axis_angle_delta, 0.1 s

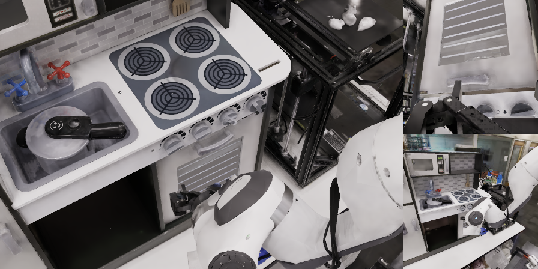R 542 107 436, 64 -44 -64, 57 82 1, 87. Camera 163 470 1344, 43 -40 -81, -68 -73 0

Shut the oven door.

position: -2.0 -0.8 -0.2; rotation: -0.08 0.46 -0.89 1.7; gripper: 8.8
